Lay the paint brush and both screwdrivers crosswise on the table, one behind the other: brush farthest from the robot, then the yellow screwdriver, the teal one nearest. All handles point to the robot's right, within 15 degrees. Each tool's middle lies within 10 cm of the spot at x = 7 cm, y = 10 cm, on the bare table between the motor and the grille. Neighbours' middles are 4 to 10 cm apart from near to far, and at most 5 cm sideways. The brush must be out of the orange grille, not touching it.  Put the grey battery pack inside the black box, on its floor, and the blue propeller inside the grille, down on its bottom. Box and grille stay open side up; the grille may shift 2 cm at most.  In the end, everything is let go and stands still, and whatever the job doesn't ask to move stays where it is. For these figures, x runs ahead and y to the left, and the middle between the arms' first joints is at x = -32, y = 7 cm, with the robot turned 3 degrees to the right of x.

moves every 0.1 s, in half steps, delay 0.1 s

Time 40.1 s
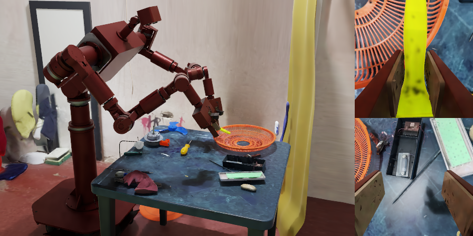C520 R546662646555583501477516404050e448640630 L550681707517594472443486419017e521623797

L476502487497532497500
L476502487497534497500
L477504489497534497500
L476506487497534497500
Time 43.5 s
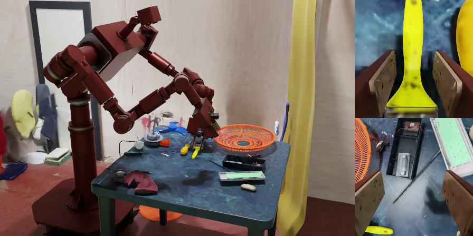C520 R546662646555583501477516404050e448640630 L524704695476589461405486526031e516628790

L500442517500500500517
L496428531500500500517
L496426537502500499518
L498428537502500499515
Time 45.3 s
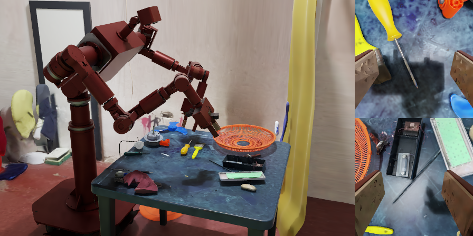C520 R546662646555583501477516404050e448640630 L513687723468592476432495573062e524623811

L456508586499558496500e503498544
L457506588497558499500e502498542
L457504588496556501500e500496542
L460504584497552503500e499496539
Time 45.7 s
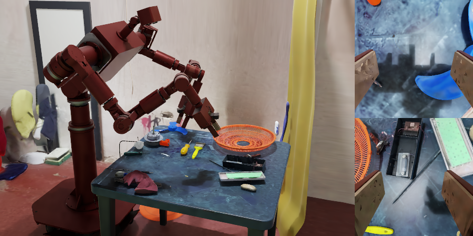C520 R546662646555583501477516404050e448640630 L503688743461592490472498596062e524622820

L464502577497548503500e499496532
L469498567498542505500e499496528
L475498554499534504500e499498522
L482498538499524503500e499498515
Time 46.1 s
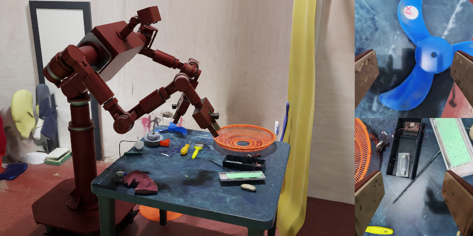C520 R546662646555583501477516404050e448640630 L496688757457590502505500600062e524622826

L489498523499514503500e498498511
L497500510e499500504
hold
hold
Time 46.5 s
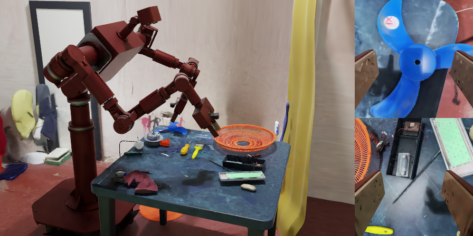C520 R546662646555583501477516404050e448640630 L495688760456590504511501599062e524622828

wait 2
L500508500
L501514502
L501520504
L501524504
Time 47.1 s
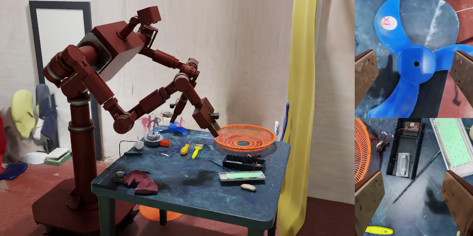C520 R546662646555583501477516404050e448640630 L494690761456590505512501599062e523623828

L499526503
L501526502
L501524502
L501524502
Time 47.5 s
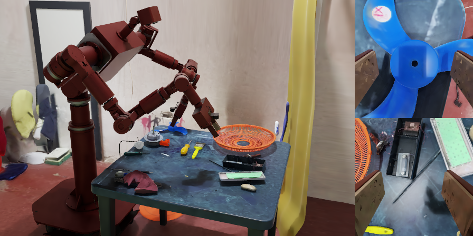C520 R546662646555583501477516404050e448640630 L494696761456590505511501599062e522625828

L500518500
L499514498
L500508500500500500476
L500502500500500500476
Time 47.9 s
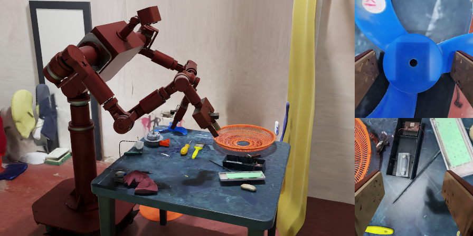C520 R546662646555583501477516404050e448640630 L495699762456590505511500599051e521626828

L500500500500500500489
L500500500500500500489
L500500500500500500489
L500480500
L500462500
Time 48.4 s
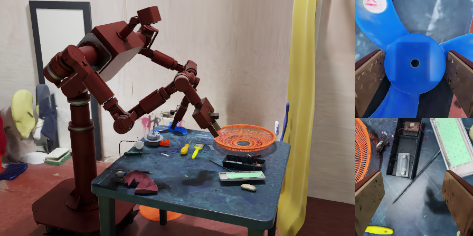C520 R546662646555583501477516404050e448640630 L494698762456590505511500599051e522625829

L502430499
L502402499
L502440499
L502488499
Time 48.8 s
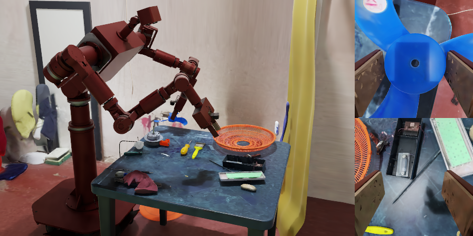C520 R546662646555583501477516404050e448640630 L495683761456590504511501599051e524620829

hold
hold
L503500497499498498490e500500500
L515502484501490496490e501502496
L531502468499480492490e500504489
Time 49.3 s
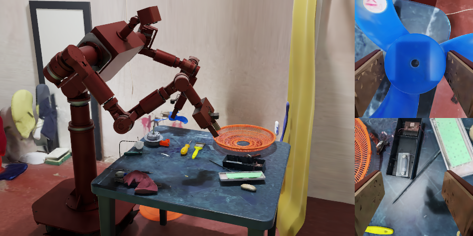C520 R546662646555583501477516404050e448640630 L496683760457590504508500600050e525620828

L545502454499472490490e499504485
L560502442498464488490e499506479
L571502432497458486490e499508475
L582498426495450487490e498508471
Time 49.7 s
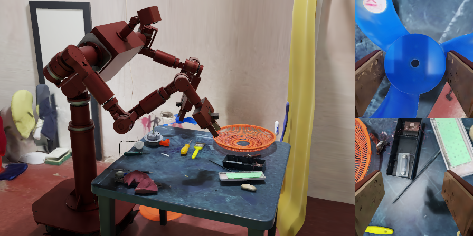C520 R546662646555583501477516404050e448640630 L509684748467594492481501598051e525621824

L591494423495444487490e497510469
L599492422495438487490e497510463
L606490422492434488490e495510462
L608488427490432491490e494512460
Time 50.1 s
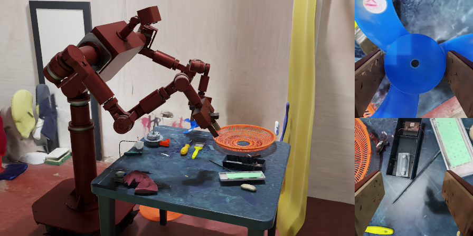C520 R546662646555583501477516404050e448640630 L531682731484596476437509577051e524623816

L609488437492430494490e493512458
L609488444490428497490e491510457
L606490453489428500490e489510457
L599494462487430500490e487512458
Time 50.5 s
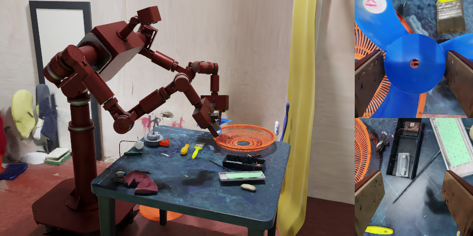C520 R546662646555583501477516404050e448640630 L555680718504594465406515531051e522625807

L592500471488432502490e487512458
L584506478489434504490e486510456
L574510486489436506490e485508459
L563514492489442506490e486508460
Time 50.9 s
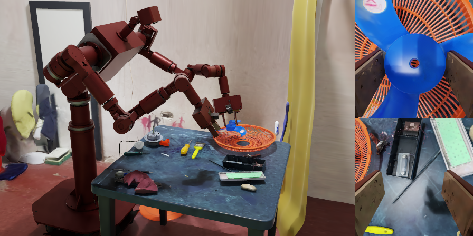C520 R546662646555583501477516404050e448640630 L575681714520591464403512477051e519628798

L554518496489448506490e485506463
L542522500492452507490e485506465
L532524501494456506490e487504469
L526522501496464506490e488504472
